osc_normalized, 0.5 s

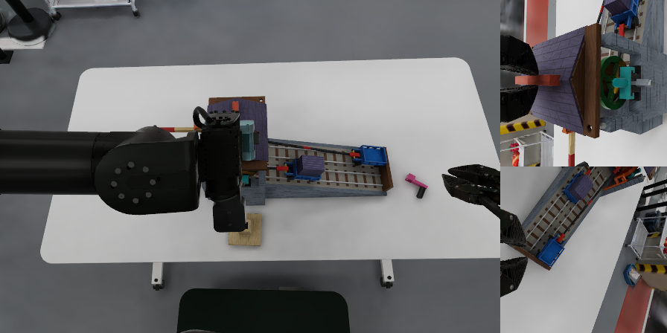R 395 -368 223, 60 43 -67, 58 -82 0, 14. L 477 50 281, 64 1 -77, -2 100 0, 12. Camera 146 -4 860, 39 4 -92, 2 -100 -4

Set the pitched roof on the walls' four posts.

[0.000, 0.000, 0.000, 0.000, 0.000, 0.000, 0.66, 0.000, -0.001, -0.078, 0.000, 0.000, 0.000, 1.00]
